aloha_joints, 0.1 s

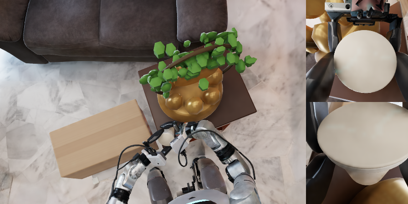R joints -23 -15 15 -3 -33 -10 72, 290 7 831, 26 74 -61, 71 28 64, 66. L joints -15 48 -42 -2 -3 -26 -14, 270 15 852, 46 -88 -12, -72 -29 -62, 63. Camera 135 14 1859, 27 1 -96, -29 -95 -9
[-0.255, 0.834, -0.739, -0.026, -0.050, -0.451, -0.239, 0.81, -0.397, -0.257, 0.268, -0.052, -0.576, -0.179, 1.255, 0.85]

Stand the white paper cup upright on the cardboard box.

[-0.255, 0.834, -0.739, -0.026, -0.050, -0.451, -0.239, 0.77, -0.376, -0.289, 0.230, -0.120, -0.542, -0.154, 1.303, 0.85]
